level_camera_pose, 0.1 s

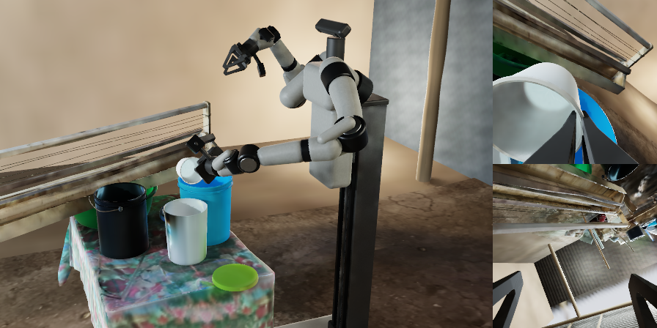R -71 391 2061, -74 60 -30, 1 -43 -90, 89. L -142 615 1700, -49 20 85, 66 -56 51, 4. Camera 912, 0 34 94, 100 0 0
R482598765426560470501457410089 L465654675451520585566444551004

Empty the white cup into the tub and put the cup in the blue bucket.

L465653679458537583566449556000
